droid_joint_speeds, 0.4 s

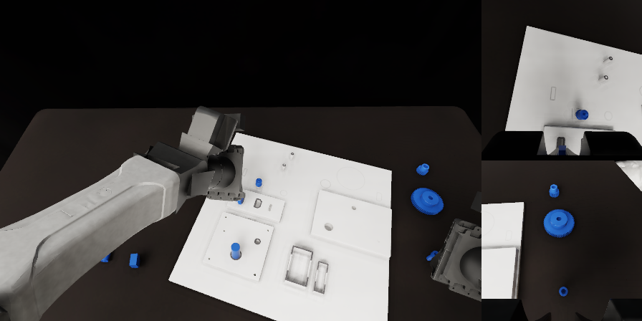R joints -22 82 43 -8 0 0, 319 -382 56, 63 -26 -74, -38 -92 0, 28. L joints -28 128 101 -25 4 -20, 470 -27 44, 51 -35 -79, -23 -94 26, 7. Camera 175 -36 559, 59 0 -80, 0 -100 -1

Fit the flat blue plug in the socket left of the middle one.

[-0.01, 0.19, 0.04, 0.15, 0.00, 0.01, 0.62, 0.00, 0.01, -0.04, 0.02, -0.01, 0.01, 1.00]
